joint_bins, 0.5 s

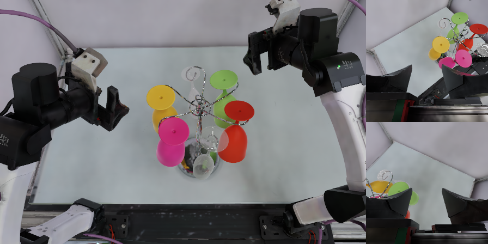R joints 16 82 105 -50 -11 -5, 359 -173 390, 79 42 -43, 47 -88 -1, 84. L joints -18 58 94 -64 16 8, 210 193 395, 73 -52 -44, -58 -82 0, 84. Camera -178 5 941, 51 3 -86, 1 -100 -3

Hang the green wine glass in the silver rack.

128 128 129 128 128 128 255 128 128 128 128 128 128 255
